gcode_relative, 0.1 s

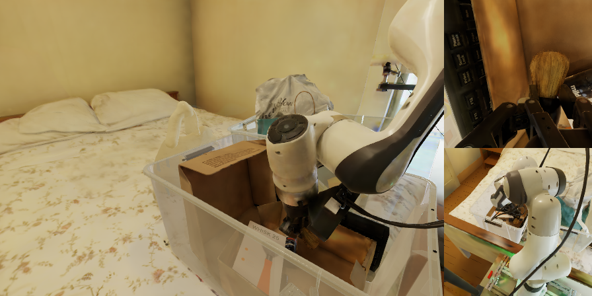R 370 320 14, 1 -39 -92, 3 92 -39, 31. Camera 176 765 449, 69 -59 -41, -66 -75 -2

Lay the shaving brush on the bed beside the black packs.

G91 G1 X0.1 Y-0.9 Z0.7 A0.0 B0.0 C0.0 S0.0
